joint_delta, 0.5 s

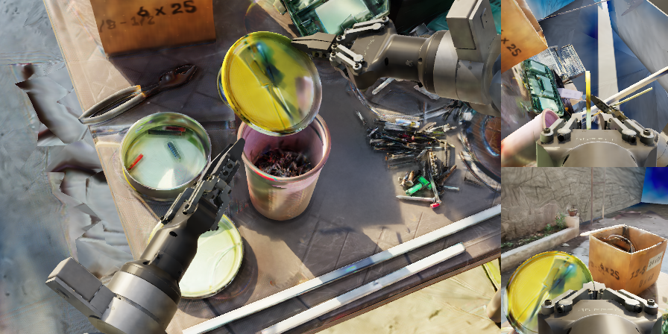R joints -38 42 11 94 42 -29 -26, 635 -200 238, 72 59 -37, 63 -77 -1, 2. L joints 53 -69 -2 -104 -83 21 2, 528 -72 232, 65 -76 0, -38 -32 87, 27. Camera 126 72 966, 45 -18 -88, -38 -92 0

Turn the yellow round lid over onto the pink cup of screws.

R476478487531530534534498 L500500500500500500500499
